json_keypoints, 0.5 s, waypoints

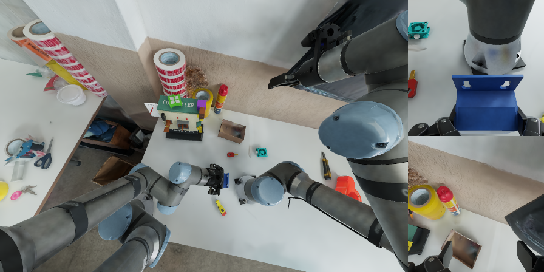R 374 -363 425, 49 0 -87, 1 -100 1, 87. L 73 -143 80, -16 -65 -74, -97 25 0, 72. Camera 69 6 762, 37 -13 -92, -15 -99 7
{"right": {"points": [315.1, -362.8, 530.0, 373.4, -309.4, 425.0, 374.7, -416.4, 425.9]}, "left": {"points": [92.3, -65.2, 169.4, 28.0, -131.5, 80.0, 117.2, -154.4, 80.2]}}

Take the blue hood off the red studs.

{"left": {"points": [91.8, -64.6, 152.6, 46.6, -135.7, 63.1, 97.5, -148.7, 63.2]}}
